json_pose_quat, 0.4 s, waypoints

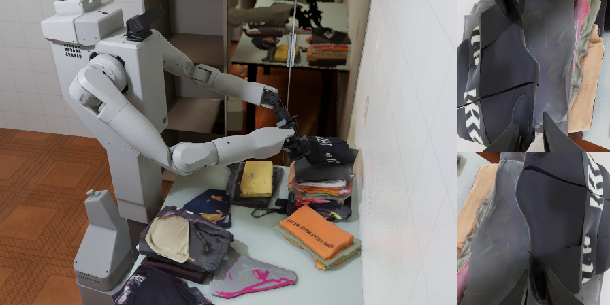R 725 223 239, 26 64 -72, 73 36 58, 15. L 660 330 246, 63 -29 -72, -78 -24 -58, 19. Camera 962 -1461 1389, -27 78 -56, 94 33 0
{"right": {"position": [0.725, 0.223, 0.239], "rotation": [0.037, -0.429, -0.824, -0.369], "gripper": 0.015}, "left": {"position": [0.660, 0.330, 0.246], "rotation": [0.103, -0.700, 0.609, -0.358], "gripper": 0.019}}

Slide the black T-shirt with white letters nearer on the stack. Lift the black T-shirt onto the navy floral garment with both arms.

{"right": {"position": [0.734, 0.193, 0.384], "rotation": [0.011, -0.471, -0.798, -0.375], "gripper": 0.000}, "left": {"position": [0.681, 0.307, 0.390], "rotation": [0.087, -0.666, 0.641, -0.371], "gripper": 0.000}}
